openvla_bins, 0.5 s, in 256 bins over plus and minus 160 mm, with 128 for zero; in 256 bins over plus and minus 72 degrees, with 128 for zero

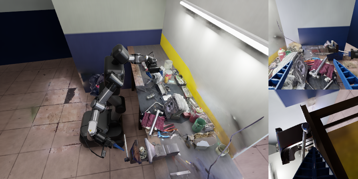R -88 460 1011, 89 42 -15, -6 44 90, 0. L 202 -118 1197, 17 69 -71, -99 12 -12, 100. Camera 1060, 0 -72 -70

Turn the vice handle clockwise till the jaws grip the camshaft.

148 133 126 128 128 128 0 128 128 128 128 128 128 254
